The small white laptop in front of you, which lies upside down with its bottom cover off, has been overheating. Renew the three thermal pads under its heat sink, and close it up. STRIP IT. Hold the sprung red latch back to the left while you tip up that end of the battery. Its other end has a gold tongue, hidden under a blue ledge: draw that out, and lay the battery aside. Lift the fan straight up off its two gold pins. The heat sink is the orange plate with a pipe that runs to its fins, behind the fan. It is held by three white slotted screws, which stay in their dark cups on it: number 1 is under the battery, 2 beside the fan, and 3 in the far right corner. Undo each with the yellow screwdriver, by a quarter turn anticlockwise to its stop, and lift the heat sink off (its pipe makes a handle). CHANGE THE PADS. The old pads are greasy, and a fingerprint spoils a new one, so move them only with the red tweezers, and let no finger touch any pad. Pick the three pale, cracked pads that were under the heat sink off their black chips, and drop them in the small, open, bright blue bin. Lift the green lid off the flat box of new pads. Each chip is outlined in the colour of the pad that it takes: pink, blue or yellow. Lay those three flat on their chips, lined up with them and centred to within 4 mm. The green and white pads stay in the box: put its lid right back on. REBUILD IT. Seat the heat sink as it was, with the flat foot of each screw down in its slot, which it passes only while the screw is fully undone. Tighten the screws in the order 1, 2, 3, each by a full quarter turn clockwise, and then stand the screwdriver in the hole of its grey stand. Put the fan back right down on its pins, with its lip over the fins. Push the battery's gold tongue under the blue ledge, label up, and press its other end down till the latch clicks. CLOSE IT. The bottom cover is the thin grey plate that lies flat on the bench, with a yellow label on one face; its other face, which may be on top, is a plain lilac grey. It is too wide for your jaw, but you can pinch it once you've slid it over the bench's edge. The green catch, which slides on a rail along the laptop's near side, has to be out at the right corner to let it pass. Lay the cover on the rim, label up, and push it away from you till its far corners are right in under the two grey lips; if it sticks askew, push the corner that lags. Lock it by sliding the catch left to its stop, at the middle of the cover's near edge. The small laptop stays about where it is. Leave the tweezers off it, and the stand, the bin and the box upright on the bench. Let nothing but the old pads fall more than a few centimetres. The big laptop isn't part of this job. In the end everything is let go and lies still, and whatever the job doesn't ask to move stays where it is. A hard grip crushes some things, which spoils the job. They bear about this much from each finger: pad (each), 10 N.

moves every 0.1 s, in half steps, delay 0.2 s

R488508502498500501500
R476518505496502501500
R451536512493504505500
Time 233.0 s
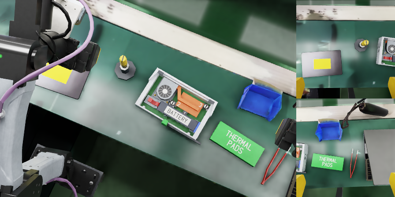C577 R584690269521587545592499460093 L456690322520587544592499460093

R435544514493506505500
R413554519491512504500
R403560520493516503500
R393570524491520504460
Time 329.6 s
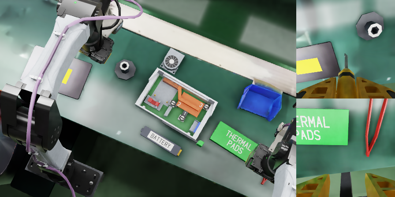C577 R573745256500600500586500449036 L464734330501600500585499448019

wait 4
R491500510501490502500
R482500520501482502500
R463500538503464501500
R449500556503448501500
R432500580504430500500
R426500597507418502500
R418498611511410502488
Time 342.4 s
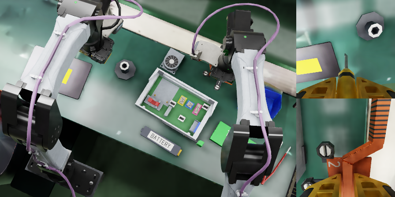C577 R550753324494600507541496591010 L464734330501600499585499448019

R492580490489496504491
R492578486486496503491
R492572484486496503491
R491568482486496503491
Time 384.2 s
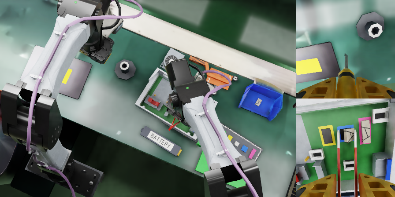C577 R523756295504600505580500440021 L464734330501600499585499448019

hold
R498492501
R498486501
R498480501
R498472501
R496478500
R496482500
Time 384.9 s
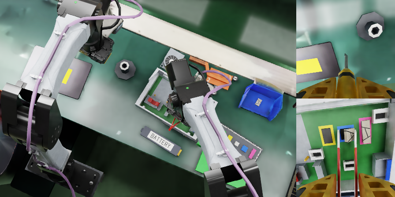C577 R523756295504600505580500441021 L464734330501600499585499448019

R495486498
R497490497
R497490497
R497490499
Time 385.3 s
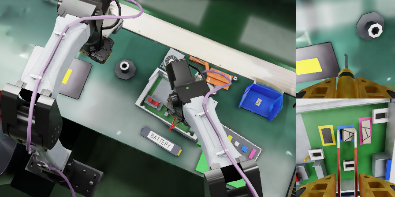C577 R523756294504600505580500441021 L464734330501600499585499448019

R497490499
R497490499
R497490497
R497490497
R497490497
R497490499
R497490499
R499490498
R499490498
R499492498
R500492500
R500492500
R499492503
R499494503
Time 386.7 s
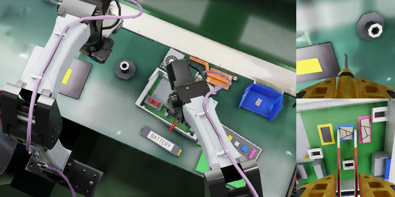C577 R523756294504600505580500441021 L464734330500600499585499448019

R499496503
hold
R499498503
R499498503
R499498503
R499498503
R499498503
R499498503
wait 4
R499500503502502499500
R496500501502506499500
hold
hold
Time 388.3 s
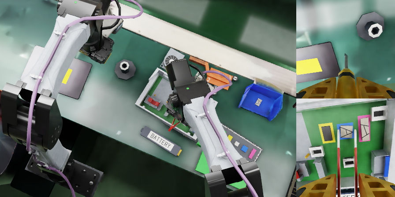C577 R523755294503600505580500440021 L464734330500600499585499448019

hold
R503500503
R503500503
R503500503
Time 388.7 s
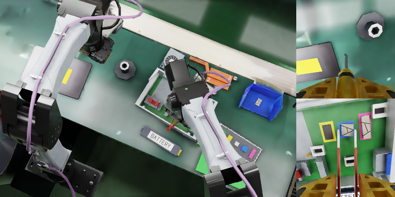C577 R522755294503600505579501438021 L464734330500600499585499448019

R503500503
R503500503
hold
R503500503
R503500503
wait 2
R501504504
R504508505
R504512505
R504516505
R501516502
R502516499
R503516497
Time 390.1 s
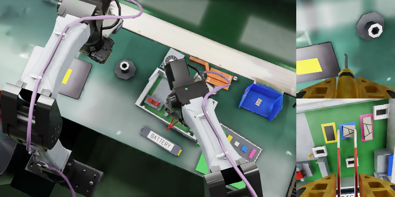C577 R522755295503600507579502438021 L464734330500600499585499448019

R503516497
R505516496
R504516494
R503516492
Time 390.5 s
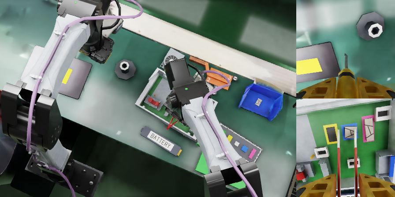C577 R522755295503600507579502438021 L464734330500600499585499448019

R505516492495500498500
R505514492495500498500
R504512494
R502510495
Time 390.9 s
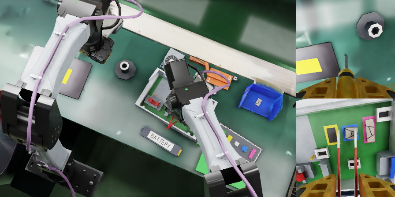C577 R522755295503600508579503438021 L464734330500600499585499448019

R502508495
R501508497
R501506497
R501504497
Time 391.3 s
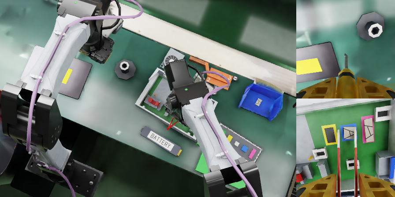C577 R522756295503600507579502438021 L464734330500600499585499448019

hold
hold
hold
R501496497
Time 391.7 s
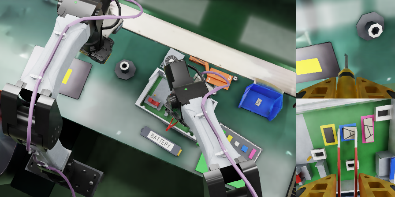C577 R522756295503600506579501438021 L464734330500600499585499448019

R501488497
R502482499
R502476499
R501480497
R501486497
R499490498
R501494497
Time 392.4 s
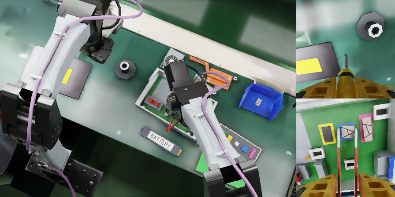C577 R522756294504600506579501438021 L464734330500600499585499448019

R501494497
R501494497
R501494497
R500492500
R500492500
R500492500
R500492500
R500492500
R500492500
R500492500
R500494500
R500494500
R500494500
R500496500
R498498501
R498502501
R500506500
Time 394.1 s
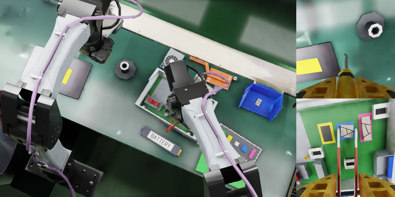C577 R523756294504600506579501438021 L464734330500600499585499448019

R500506500
R499504503
R500504504
R498502505
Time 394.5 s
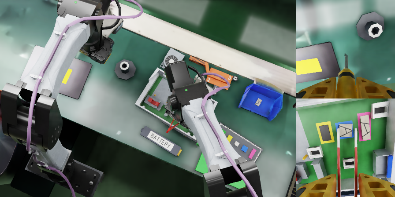C577 R523756293504600505579500438021 L464734330500600499585499448019

R498502505
R500502504
R500502504
R500502504
R499502503
R499502503
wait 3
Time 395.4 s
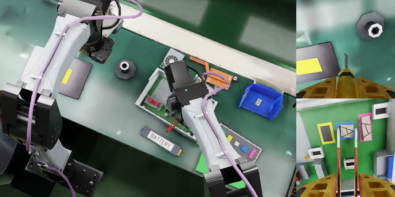C577 R523756294504600506579501438021 L464734330500600499585499448019

hold
R499504498
R499506498
R499508498
R500512496
R500510496
R499508498
R500504500
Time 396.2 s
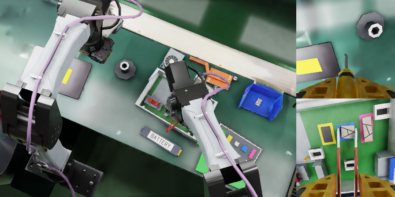C577 R523757294503600506579501438021 L464734330500600499585499448019

hold
hold
R499504498
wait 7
R499502498497500499495
R500502500497500499495
hold
hold
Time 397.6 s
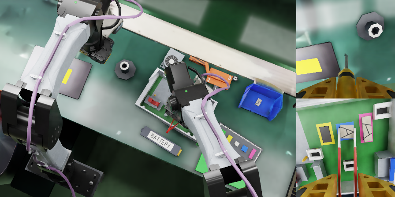C577 R523757294503600506579501438019 L464734330500600499585499448019

hold
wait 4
R500494500
R500486500
R500472500
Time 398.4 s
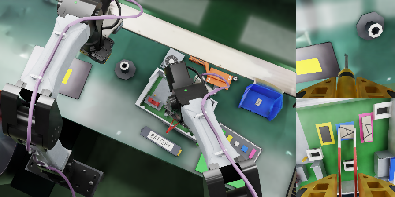C577 R523757294504600505579500438019 L464734330500600499585499448019

R500460500
R502432499
R503410497
R528406496
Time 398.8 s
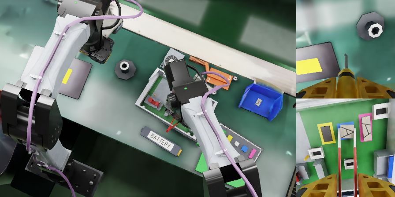C577 R522755294504600505579500438019 L464734330500600499585499448019

R555410492501500502500
R593430490500500504500
R614442490500500506500
R619450493501496508500
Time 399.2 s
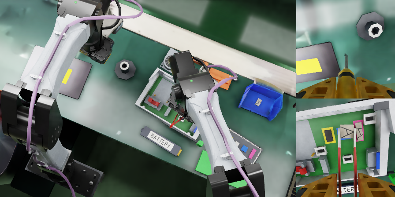C577 R529748296505600502577497437019 L464734330500600499585499448019

R613454497502492512500
R599454500505488513500
R589458502505486513500
R575468501501486513500
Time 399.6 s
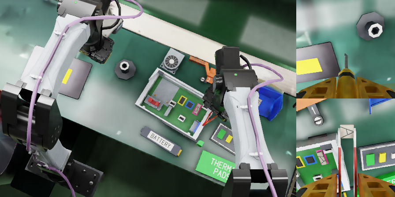C577 R552745296505600499574496433019 L464734330500600499585499448019

R566478500499488513500
R555486498497488514500
R547488495497490514500
R535484495500490511500
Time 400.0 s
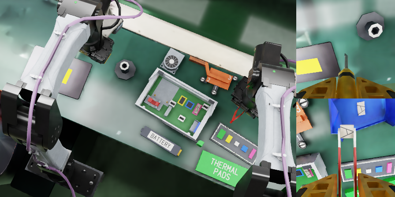C577 R567743297503600499576497435019 L464734330500600499585499448019

R527484498502492510500
R516484498502494510500
R511486500502494510500
R500486500502496510500
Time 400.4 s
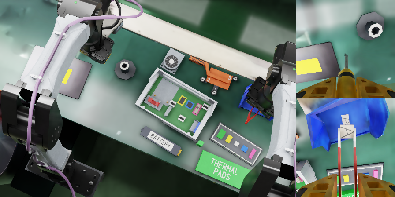C577 R574743296502600497577497436019 L464734330500600499585499448019

R493484498504496509500
R489484500504496509500
R489484500504498509500
R489484500504498509500
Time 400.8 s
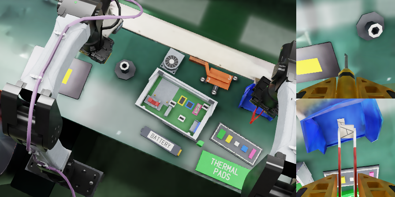C577 R576743296501600496578497437019 L464734330500600499585499448019

R489484500504500509500
R491486499505500507500
R493490498504500505500
R496492500
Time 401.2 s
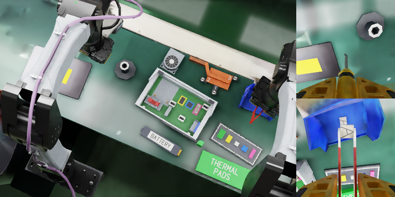C577 R575742296498600497578499438019 L464734330500600499585499448019

R497492499
R499492498
R499492498
R501492497
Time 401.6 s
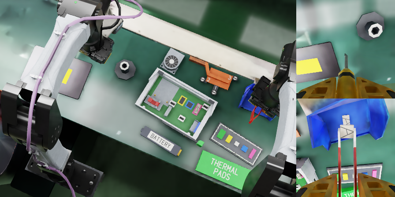C577 R574742297496600497578501438019 L464734330500600499585499448019

R502492499
R500492500
R499492498
R499494498
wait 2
R499506498
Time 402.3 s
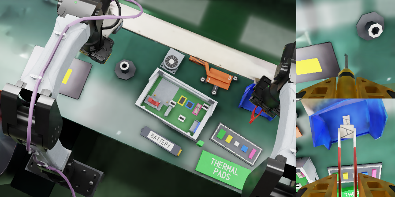C577 R574740297497600499578502438019 L464734330500600499585499448019

R499506498
R499506498
R499506498
R499506498
R499506498
R499504498
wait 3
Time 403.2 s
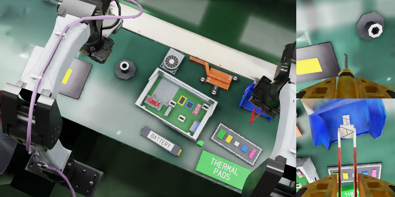C577 R574741296497600499578502438019 L464734330500600499585499448019

R500502500498500501504
hold
hold
hold
hold
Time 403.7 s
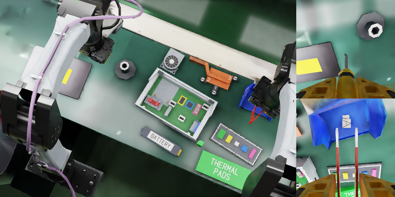C577 R574741296497600499578502438023 L464734330500600499585499448019

hold
hold
hold
R495490504
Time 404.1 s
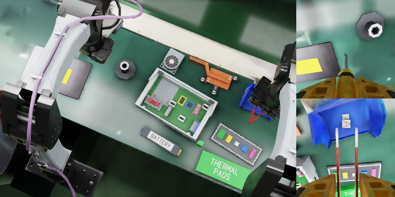C577 R574741296497600498578501438023 L464734330500600499585499448019

R488476502502498499500
R459474499502494499500
R434474495504492499500
R398476490504488499500
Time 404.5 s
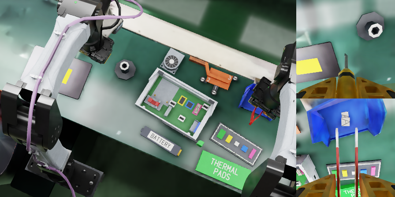C577 R574740295496600497579501438023 L464734330500600499585499448019

R379478480506488498500
R383480479506490498500
R392484482507494497500
R406488489508498499500
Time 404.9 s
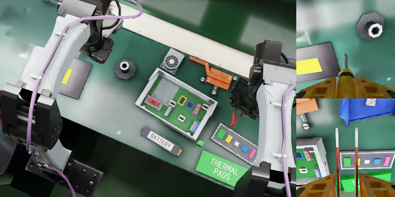C577 R555738293497600495585500447023 L464734330500600499585499448019

R413492491508498499500
R423492495510500498500
R430492497511500500500
R444500500511502500500
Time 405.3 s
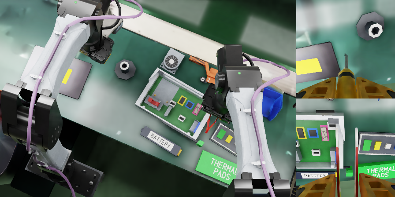C577 R542738291498600493588499452023 L464734330500600499585499448019

R456508502513502501500
R470520505513504501500
R478526509513504501500
R485528517513504501500
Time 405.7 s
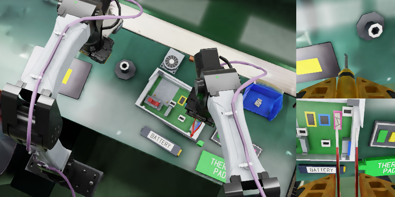C577 R532741288499600492589498455023 L464734330500600499585499448019

R489530517516504502500
R492534518513502501500
R491538516513502501500
R493536520513502501500
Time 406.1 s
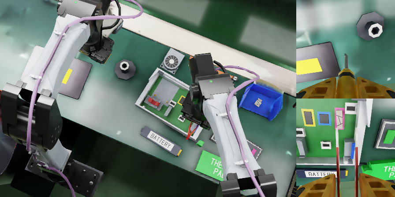C577 R532746287499600493589498454023 L464734330500600499585499448019

R492540518511502502500
R492534518511502502500
R491530516509502501500
R493524516507502502500
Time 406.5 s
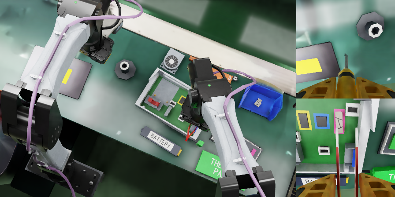C577 R531751288498600495589499454023 L464734330500600499585499448019

R492518514507502502500
R494518511
R494518507
R494516507
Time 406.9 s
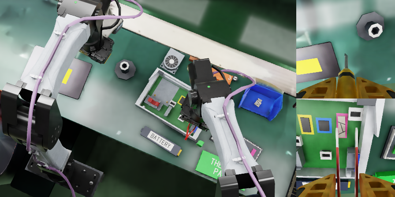C577 R531752289498600497589500454023 L464734330500600499585499448019

R494514507
R494512507
R496508506
R497506503
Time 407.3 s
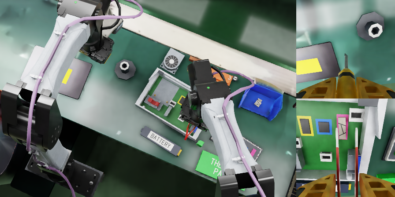C577 R531753290498600498588501453023 L464734330500600499585499448019

R500504500
hold
hold
hold
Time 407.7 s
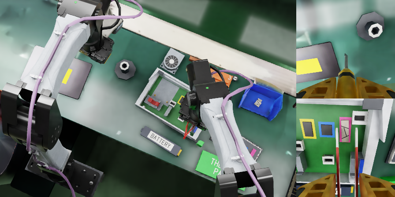C577 R531754290498600499588502453023 L464734330500600499585499448019

hold
R497506497
R494510496
R494510496
R496512500
R499514503
R499514503
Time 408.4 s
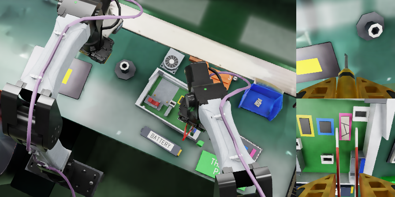C577 R530755289498600498588501453023 L464734330500600499585499448019

R499510503
R500504504
R500500504
hold
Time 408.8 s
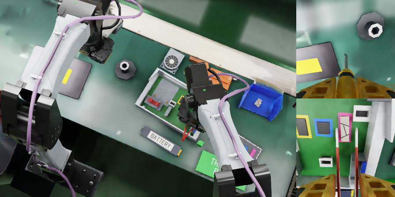C577 R530757289498600498588501453023 L464734330500600499585499448019

hold
hold
R500500500500500500495
R500500500500500500495
R500500500500500500495
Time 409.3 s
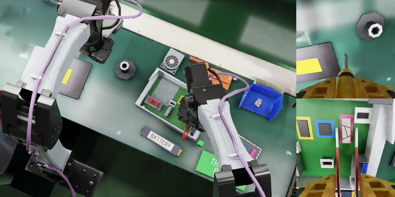C577 R530757289498600499588501453021 L464734330500600499585499448019

R500500500500500500495
R500500500500500500495
hold
hold
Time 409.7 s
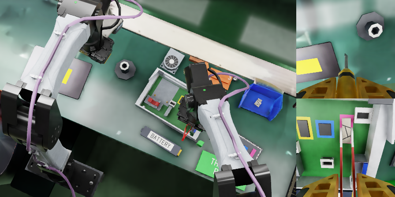C577 R530757289498600499588501453016 L464734330500600499585499448019

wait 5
R500492500
R500484500
R500474500
R500462500
R500434500
R501408502
R520398503
R540398499
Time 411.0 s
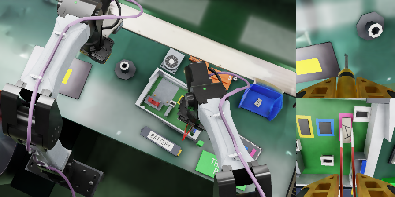C577 R530753290498600498588501453016 L464734330500600499585499448019

R578420496
R606438498498498501500
R620452499
R619458503500492500500
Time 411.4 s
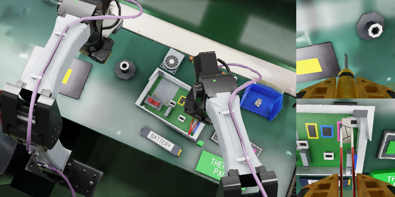C577 R538746292498600497587501450016 L464734330500600499585499448019

R607466506500488500500
R601474506498488501500
R589484504494488502500
R584488500494488502500
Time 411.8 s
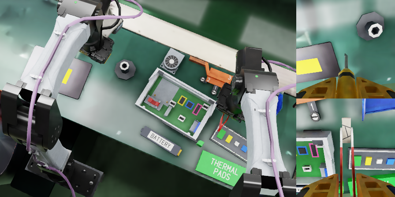C577 R557742294497600499586502449016 L464734330500600499585499448019

R572484498494488502500
R564482499496488501500
R553480499496490500500
R546482497496490500500
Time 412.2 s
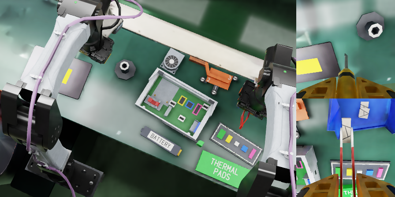C577 R569743295497600497586502450016 L464734330500600499585499448019

R536484495496492500500
R531484492496494500500
R522484491496494500500
R516484492
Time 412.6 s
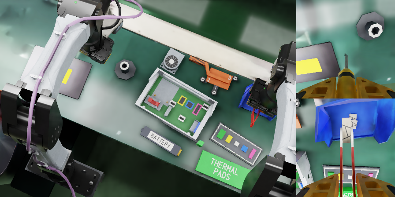C577 R574743296496600497587502451016 L464734330500600499585499448019

R512484491
R512484491
R512484491
R512484493
